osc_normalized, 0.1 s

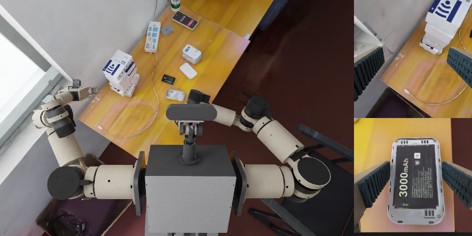R 459 -100 30, 54 -28 -79, -46 -89 -1, 63. L 410 447 291, 57 1 -82, 2 -100 1, 76. Camera -20 50 1215, 30 -1 -95, 0 -100 1

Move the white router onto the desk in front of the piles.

[0.003, 0.000, -0.039, -0.001, 0.003, 0.005, -0.37, 0.000, 0.000, 0.000, 0.000, 0.000, 0.000, -1.00]
